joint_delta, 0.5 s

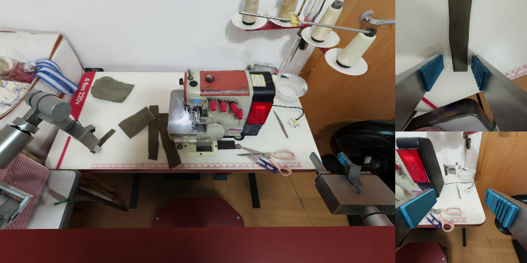R joints 47 -95 81 122 -33 -14 -154, 264 -387 184, 92 -1 -39, -1 -100 -1, 74. L joints -110 -67 121 -89 -29 95 4, 386 422 19, 1 0 -100, -52 -85 0, 43. Torso joints 194. Base. Head 0 60. Camera 61 -1 709, 49 0 -87, -1 -100 0

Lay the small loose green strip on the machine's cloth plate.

L497493505507506500496499 B500500500 E500499
